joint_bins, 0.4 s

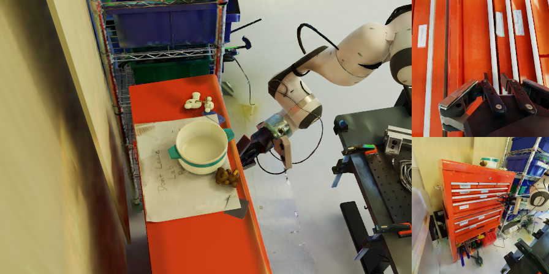R joints -22 66 -4 -93 122 106 -64, 721 -117 85, 84 52 -14, 18 -2 98, 31. Camera 877 632 1296, -7 -58 -81, -99 11 0

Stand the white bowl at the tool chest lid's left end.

145 78 117 90 107 156 119 90
